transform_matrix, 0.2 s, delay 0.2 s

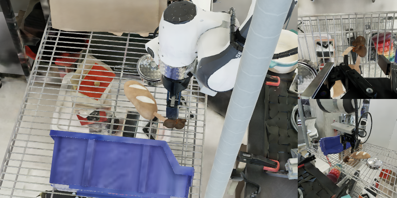R 541 41 87, -1 4 -100, -4 100 4, 63. Camera 478 701 1130, 11 -54 -84, -98 -20 0
matrix: -0.999 -0.043 -0.013 0.541 -0.043 0.998 0.039 0.041 0.011 0.040 -0.999 0.087; gripper: 0.063

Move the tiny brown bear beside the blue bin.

matrix: -0.999 -0.052 -0.006 0.533 -0.052 0.999 0.004 0.043 0.006 0.004 -1.000 0.067; gripper: 0.062
